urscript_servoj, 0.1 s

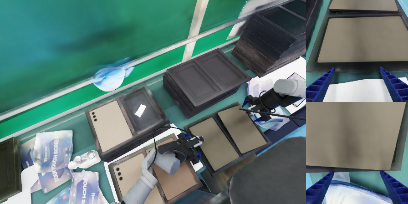R joints -43 -92 88 -69 47 -42 -30, 224 -569 38, 1 16 -99, 100 -5 0, 102. L joints -32 20 -59 -93 56 42 129, 224 -168 34, -3 -79 -61, -100 4 -1, 101. Camera 195 115 868, 40 -21 -89, -47 -88 0
servoj([-0.7504, -1.6043, 1.5361, -1.2066, 0.8230, -0.7409, -0.5316]) # right
rq_move(4) # right
servoj([-0.5566, 0.3452, -1.0382, -1.6178, 0.9808, 0.7265, 2.2537]) # left
rq_move(7) # left

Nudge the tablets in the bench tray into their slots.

servoj([-0.7675, -1.6143, 1.5461, -1.2532, 0.8551, -0.7213, -0.4864]) # right
servoj([-0.5533, 0.3530, -1.0510, -1.6044, 0.9648, 0.7388, 2.2502]) # left
rq_move(4) # left
